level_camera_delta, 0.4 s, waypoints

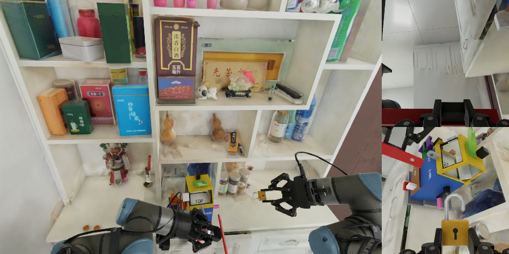R 282 558 504, -70 58 42, -5 -62 78, 32. L 104 640 412, 87 48 11, -8 -10 99, 29. Camera 817, 2 50 87, 100 -3 0

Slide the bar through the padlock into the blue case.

R500499500500499500468 L496497504478483481472
